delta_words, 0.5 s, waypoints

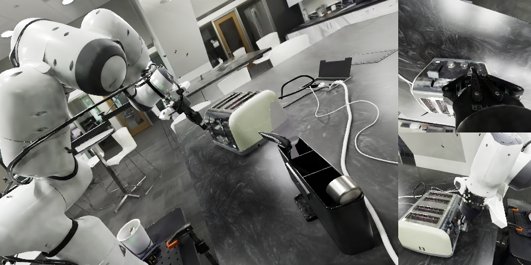R -124 275 905, 26 96 2, -41 10 91, 0. Camera 407, -16 30 94, 88 47 0

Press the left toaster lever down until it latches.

R down 26 cw 1 tipright 1 open 1
